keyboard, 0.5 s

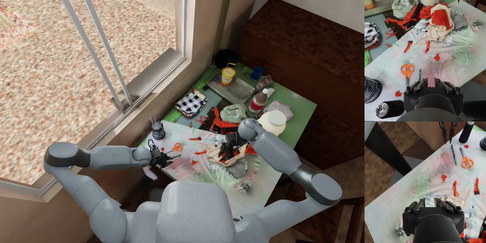R 227 1104 323, -29 94 -20, -26 13 96, 28. L -54 1196 337, 52 83 20, 36 0 -93, 21. Camera 1305, 1 89 46, 100 -1 0

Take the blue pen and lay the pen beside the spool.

L> r4 s3
